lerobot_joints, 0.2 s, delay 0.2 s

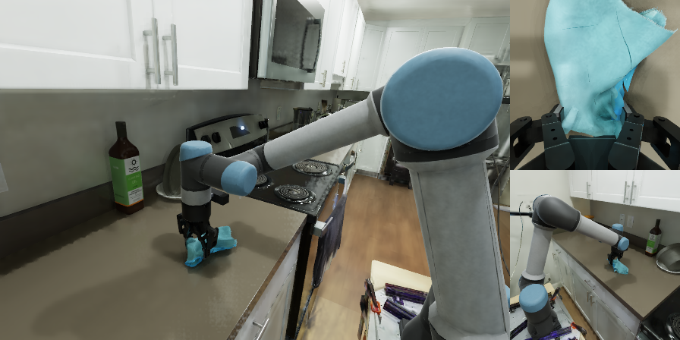R joints -186 -67 98 -121 -90 93, 614 72 27, 0 0 -100, -99 16 0, 55. Camera 253 539 480, 37 -86 -34, -91 -42 7
{"j1.pos": -185.9, "j2.pos": -66.8, "j3.pos": 97.7, "j4.pos": -120.9, "j5.pos": -90.0, "j6.pos": 93.5, "grip.pos": 65}

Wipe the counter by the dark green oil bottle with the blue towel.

{"j1.pos": -189.3, "j2.pos": -66.8, "j3.pos": 97.5, "j4.pos": -121.0, "j5.pos": -89.9, "j6.pos": 90.1, "grip.pos": 56}
